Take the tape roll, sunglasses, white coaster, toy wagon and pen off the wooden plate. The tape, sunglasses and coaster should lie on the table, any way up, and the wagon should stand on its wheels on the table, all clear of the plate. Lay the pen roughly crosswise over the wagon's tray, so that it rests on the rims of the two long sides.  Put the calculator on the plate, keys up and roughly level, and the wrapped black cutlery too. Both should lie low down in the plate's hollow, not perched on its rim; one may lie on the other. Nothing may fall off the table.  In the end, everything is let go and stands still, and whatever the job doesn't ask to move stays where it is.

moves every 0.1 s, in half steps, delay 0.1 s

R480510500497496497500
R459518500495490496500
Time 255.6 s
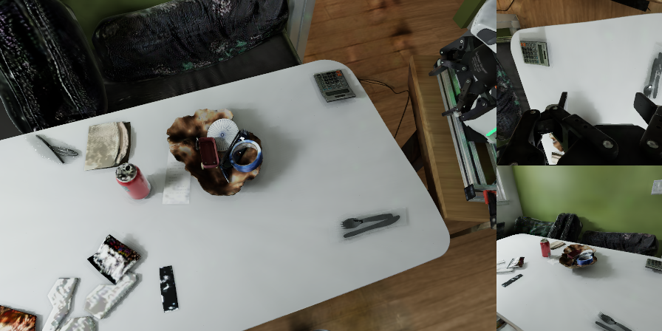C563 R598635357483595525518528406089e718547386

R432530502492484492500
R413538505489480489500
R402540507490478487500
R396540504489478485500
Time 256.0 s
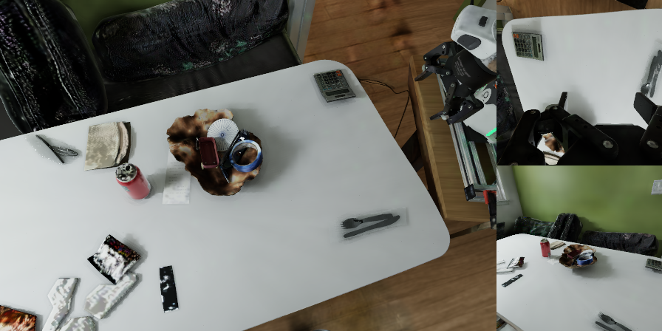C563 R591640357483596520525524406089e711544385

R391538502489476485500
R392538500491476485500
R390538499490476487460
R388540499490476487460
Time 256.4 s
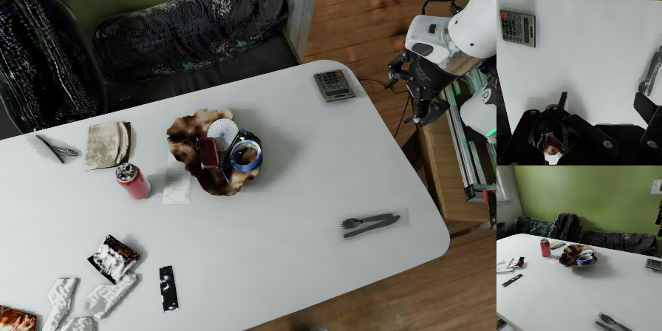C563 R579646358488598513536517408087e694538384

R389538501490476487460
R388540503490474487460
R386540502490474487465
R387540500488476488475
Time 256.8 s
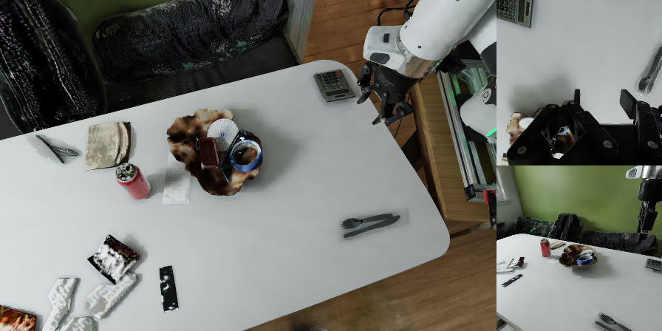C563 R566651359493599508547510412053e676537383

R388542499488476488484
R387542496486476488493
R389542497486476488500
R389542497486476488500
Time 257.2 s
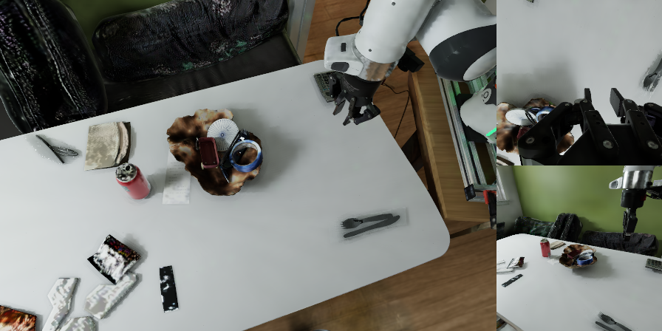C563 R554657359497600503556505417033e660538383

R390542497486476486500
R395540497487478484500
R395538497485478483500
R395538497485476483500
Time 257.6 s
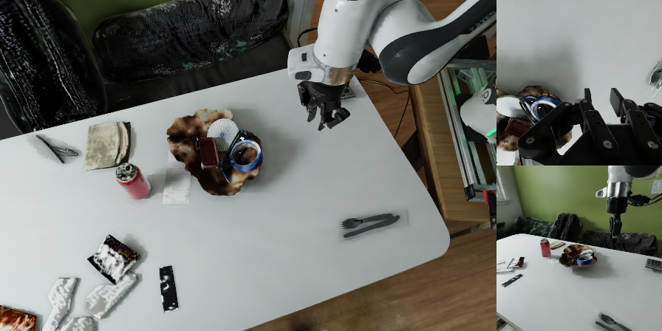C563 R538664360502600498566497425033e642545384

R395538497485476485500
R393540496485476485500
R393542496485476485500
R394540495485478485500
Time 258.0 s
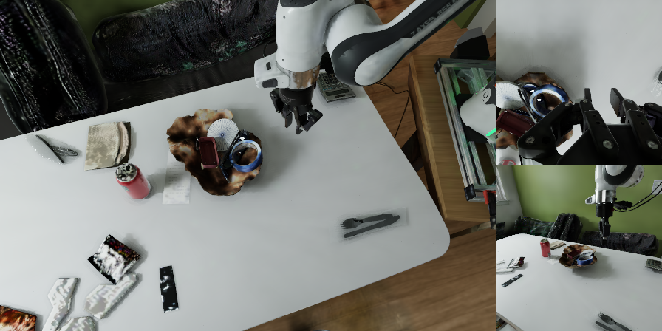C563 R526670360509599493573489433033e627554385

R396538493485480485500
R405534493486482488500
R416530493487484490500
R429524494488488493500
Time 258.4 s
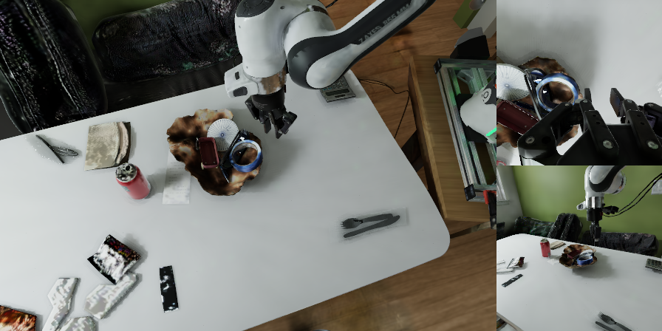C563 R514676361516598490578481440033e614566386

R444514494492490494500
R452510495493494495500
R460506496495494496500
R467504497496496498500
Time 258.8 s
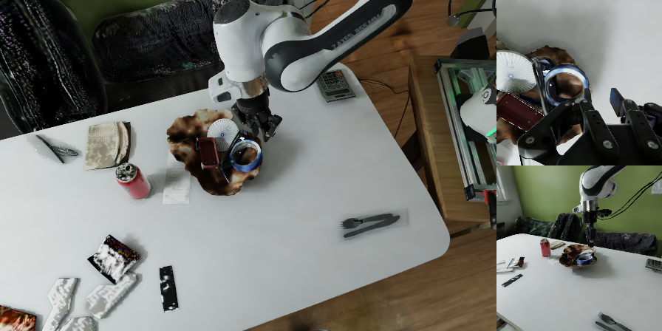C563 R507679360518598488580478444033e607576387

R470506498
R472506499
R474506500
R477504499
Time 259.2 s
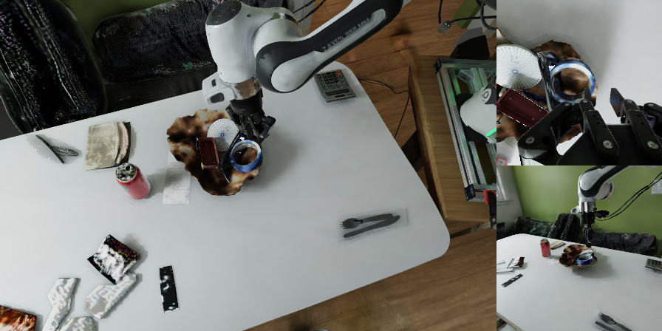C563 R503681360518597487580477444033e605580387

R481502499
R487500501
R491498501
R493496501
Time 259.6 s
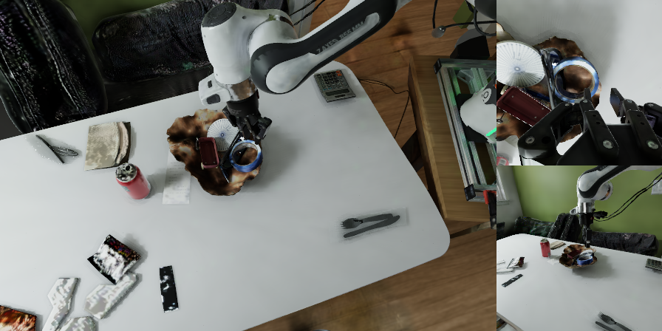C563 R501682360518597486580477444033e604583387

R495496502
R495496502
R495498502
hold
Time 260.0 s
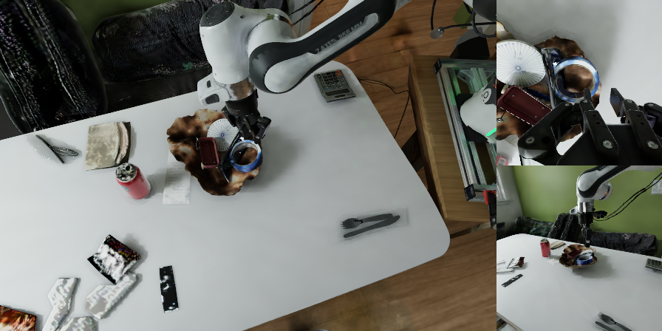C563 R501681360519597486580477445033e603584386

hold
hold
hold
hold
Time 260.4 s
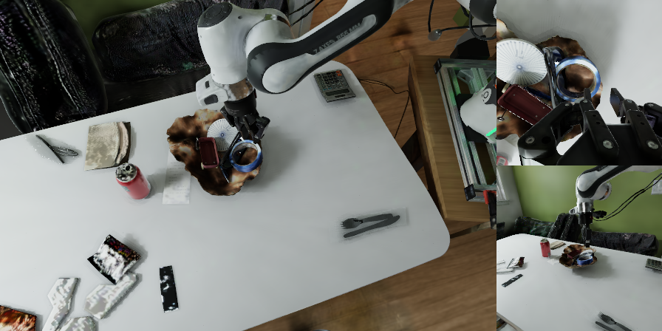C563 R500681360519597487580477445033e603585386

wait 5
R508518492
R511538485498502499500
R516562476
R517576475
R513576475
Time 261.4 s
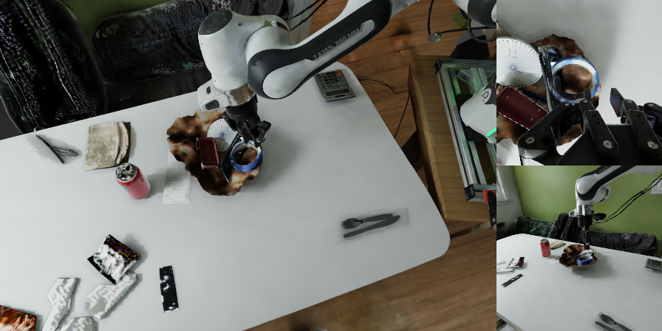C563 R502686358521597486581475446033e602587386

R510566480499506502500
R508554486501506503500
R506542492500506504500
R505534493500506504500
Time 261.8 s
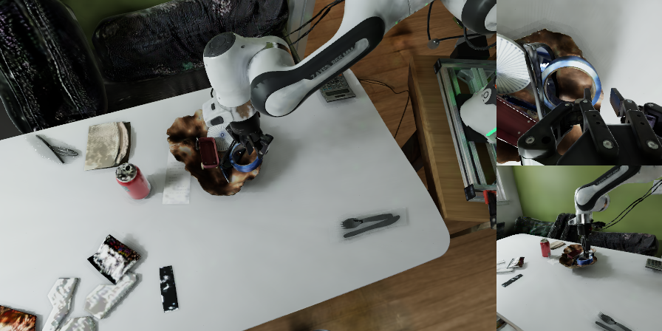C563 R504695355522597486581474447033e601589385

R504528495500506504500
R503522497500506504500
R502522494500506504500
R504522495501506503500
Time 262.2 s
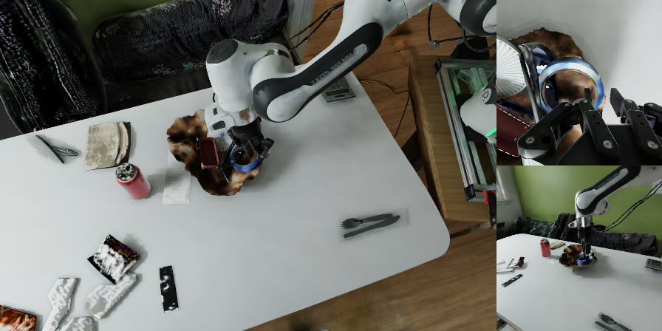C563 R504698355521597486581475447033e601590385

R504524495501506503500
R502522494501506503500
R502518496500506504500
R499514497500506504500
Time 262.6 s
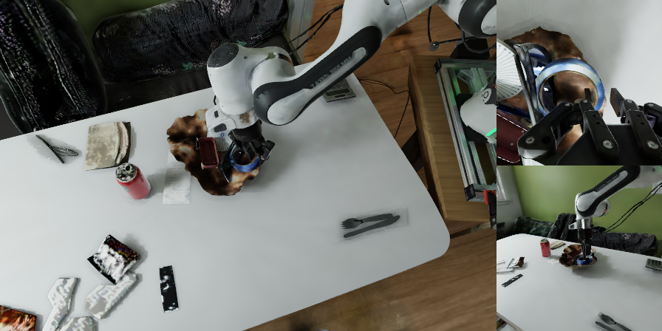C563 R505701355522597486581474447033e600591385

R499510497500506504500
R501508498500506504500
R501506498501506503500
R501506498501506503500
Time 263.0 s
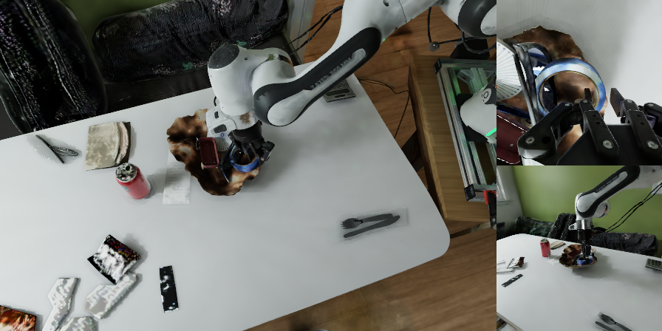C563 R505701354521597486581475446033e600591385

R503504499501506503468
R503502499501504503468
R504498500500502500471
R504494502500500500480
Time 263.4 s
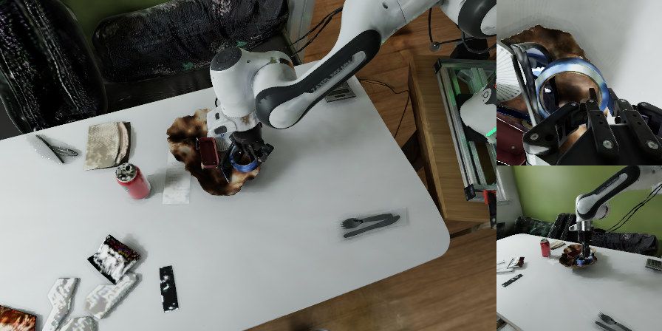C563 R504703354519597486580476444017e600591385

R504490502500500500488
R504492502500500500488
R501494503500500500488
R501496503
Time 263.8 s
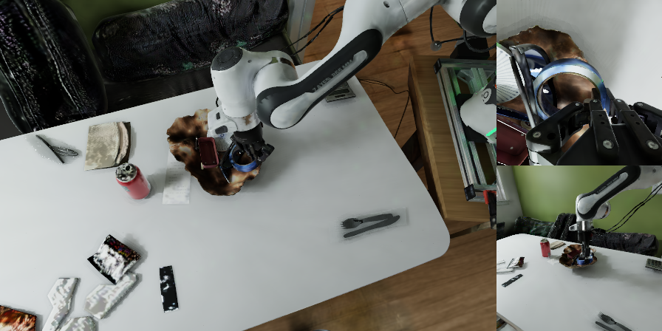C563 R505702354519597486580476444013e601590385

hold
hold
hold
hold
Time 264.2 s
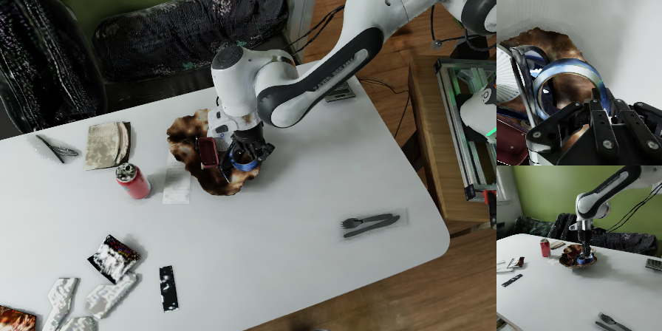C563 R505702354519597486579476444013e601590385

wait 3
R492478499
R487456499
R499438513500500504490
R513426527500500506490
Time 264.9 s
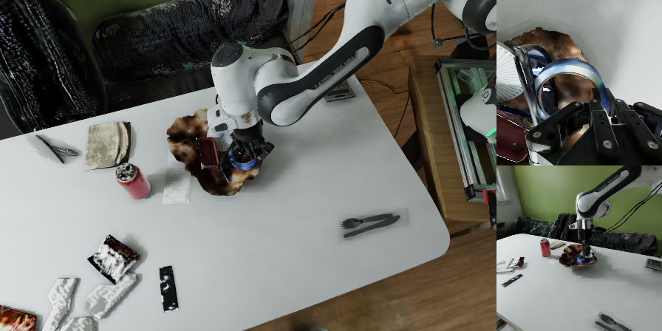C563 R504701354519597486580477444013e601589385

R543446546500500511490
R567470556500500515490
R589492561499498517490
R585500546499496513490
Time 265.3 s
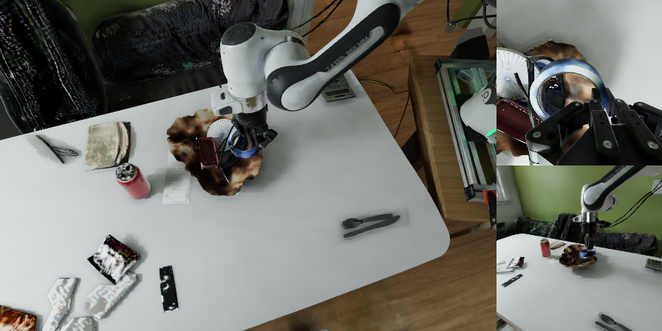C563 R506693361511598487580483443013e606578388

R588500543499496513490
R587496545498496514490
R588496548499496519490
R574494540498496514490
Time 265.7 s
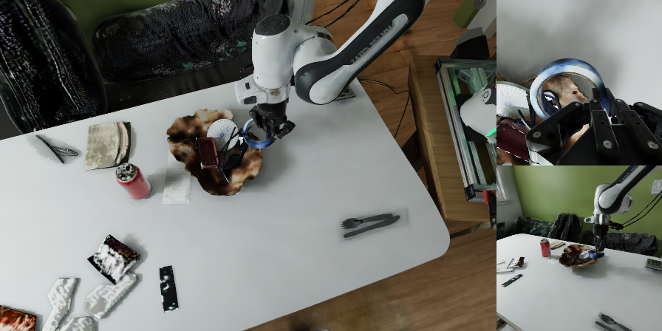C563 R516695369504599488581490443013e614567391

R574500540498496514490
R572508541498496516490
R569514542499496517490
R559536536499496513490
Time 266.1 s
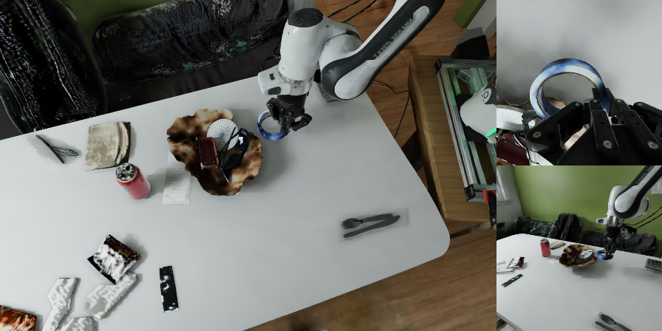C563 R526697376496599488582496443013e620560393

R544548525499496508490
R526552511498496506490
R508540501497496503490
R493540495
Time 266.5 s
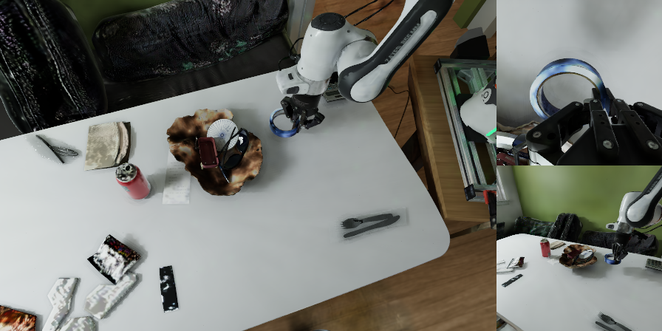C563 R535703382493599489582500443013e622558395

R486538492
R482538492
R480538491
R479534493
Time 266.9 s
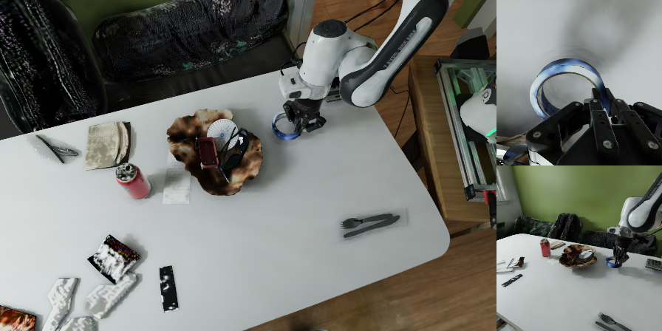C563 R537707382493599489582500443013e620560396

R476530494
R474528494
R474526495
R472528495
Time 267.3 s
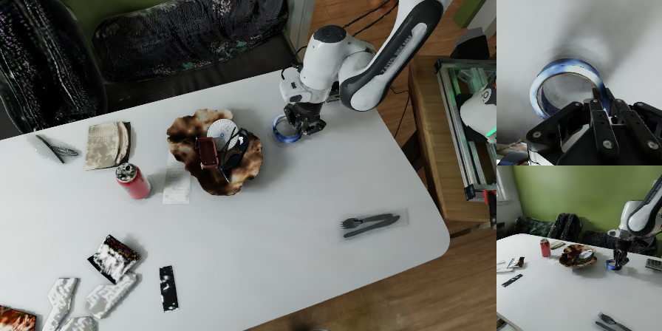C563 R538711382493599488582499443013e618562396

R472522495
R471518497
R469514496
R469510496
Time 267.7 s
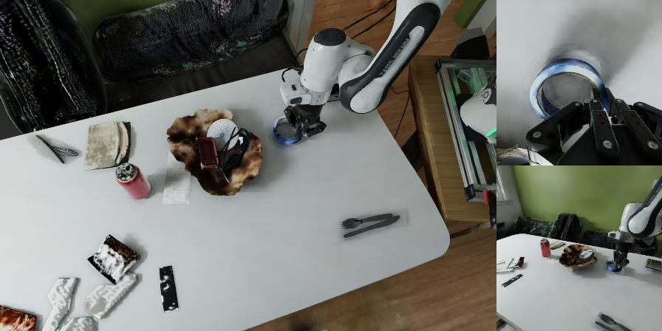C563 R538713382493599488582499443013e617563396

R469510496
R469510496
R471510497497496501521
R480508496497498501521
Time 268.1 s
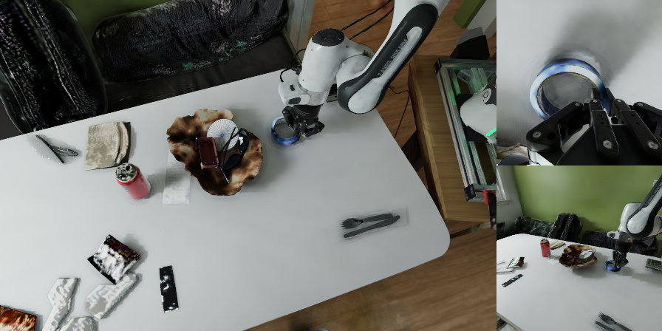C563 R536714381492599488583500444013e617564397

R488506497498500499520
R499502497498500499512
R503498497
R507496499
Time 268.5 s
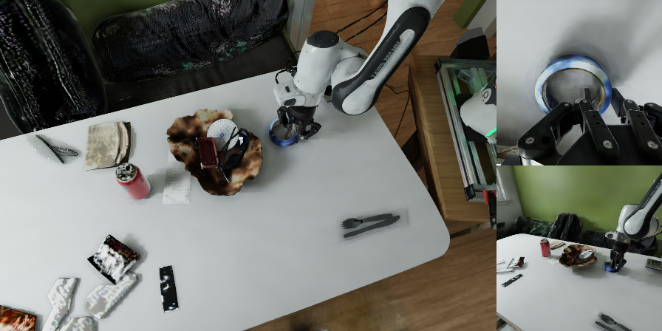C563 R533715381491599487583500444033e615566397

R507496499
R507496499
R507496499
R506496500
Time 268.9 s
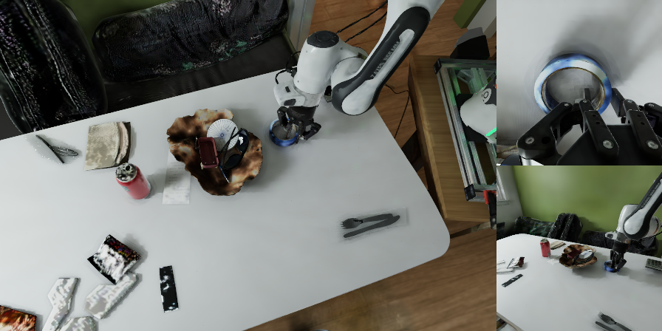C563 R533715381491599487583500444033e615566397

R506496500
R506496500
R506496500
R504496500
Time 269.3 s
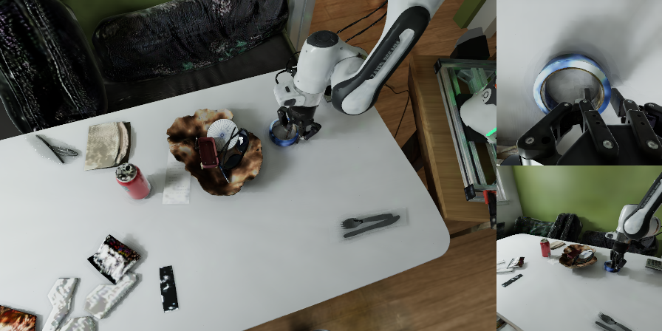C563 R534715381492599487583500444033e615566397

R504496502
R504496502
R504496502
R504496502
R504496502
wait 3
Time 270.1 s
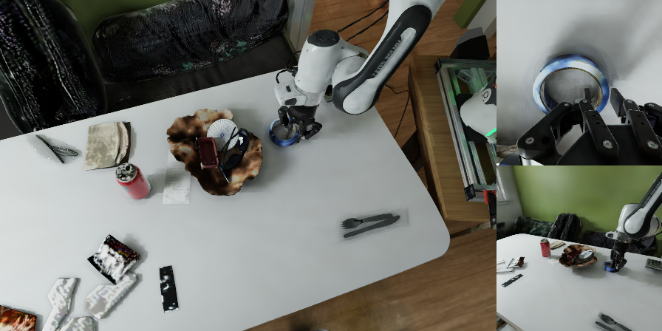C563 R534715381492599487583500444033e615565397

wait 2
R500478500
R500456500
R481424494
R465402490503500499500
R442408482503498499500
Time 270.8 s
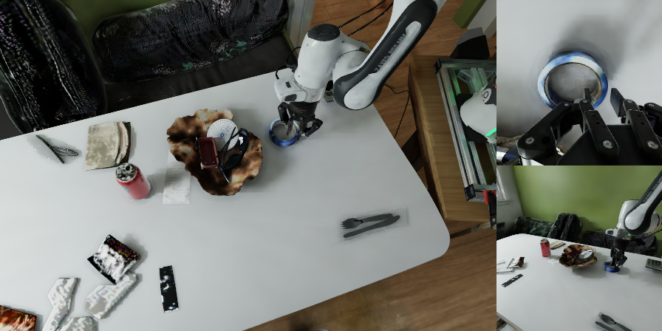C563 R533709381492599487583499445033e618562397

R421426476
R408448470503500497500
R400466469505500498500
R394476473508498497500
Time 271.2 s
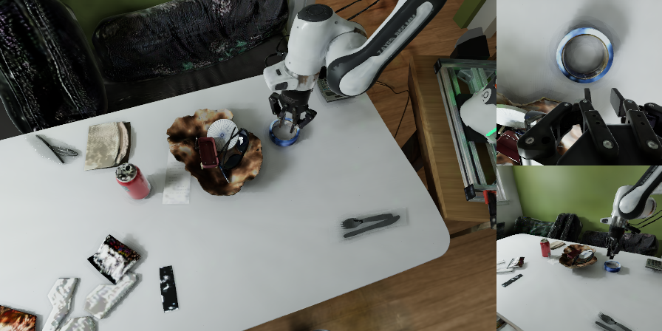C563 R525695378493599487585499447033e621559395

R387484479508498497500
R384490482508500497509
R381492483508500497509
R379492484508500497506
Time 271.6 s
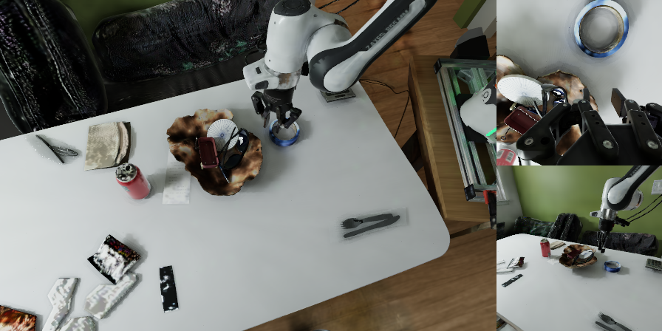C563 R514688373495599488586498449040e618562393

R381498483509500499500
R389504486509502499500
R401512489509502499500
R412518493509502499500
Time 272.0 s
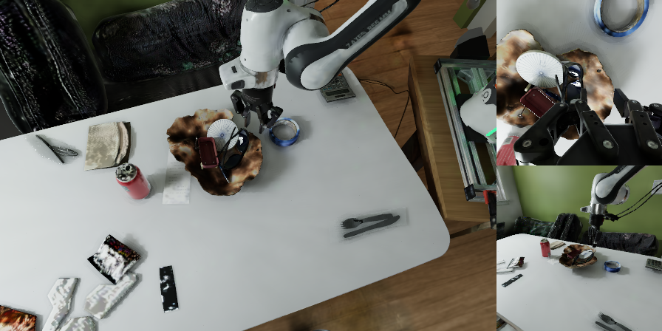C563 R501683369496599489587498451042e612569391

R427522498509504499500
R436528502509504499500
R445534503508504501500
R449536503508504501500
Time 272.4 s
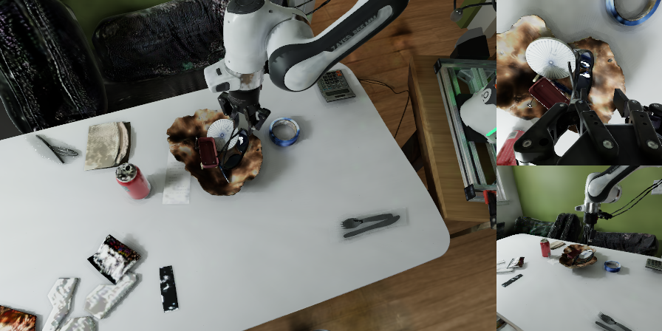C563 R494682367497599489588497452042e608575390

R453538504508504501500
R455536503508504501500
R457536504508506501500
R459534505508506501500
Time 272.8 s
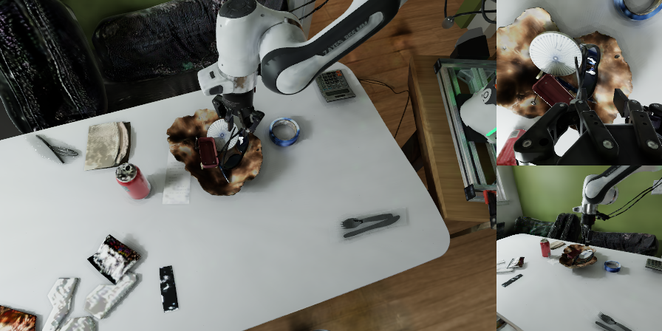C563 R491684367497599489588497452042e605579390

R465532505508506501500
R469528507508504501500
R475526509508504501500
R476526510508504501500
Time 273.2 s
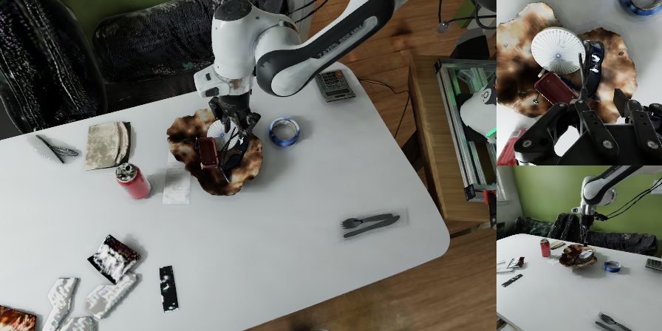C563 R489685366497599488588497452042e604582389

R478526510508504501500
R481526509508504501500
R480522507508504501500
R483514504506504502500
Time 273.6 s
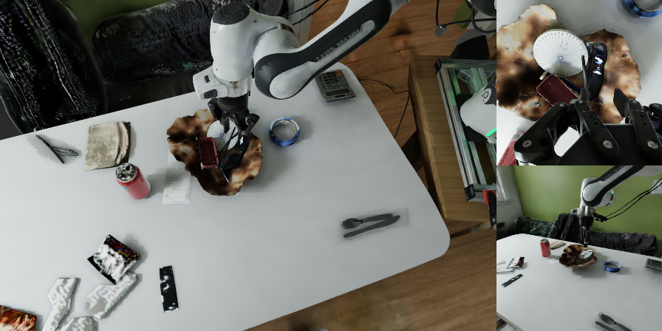C563 R488687367497599490587498451042e603584389

R487502501
R493494501
R497492503
R501494503
